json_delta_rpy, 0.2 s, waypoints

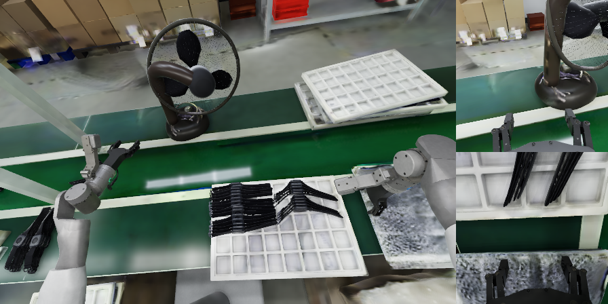R 303 -606 93, 1 0 -100, 100 -3 1, 72. L 576 212 208, 95 -16 -26, -16 -99 1, 72. Camera 121 -220 761, 54 7 -84, -6 -99 -13

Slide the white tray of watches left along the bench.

{"right": {"position": {"x": -3.2, "y": 4.8, "z": -25.1}, "rotation": {"roll": 0.2, "pitch": 0.2, "yaw": -0.1}}}
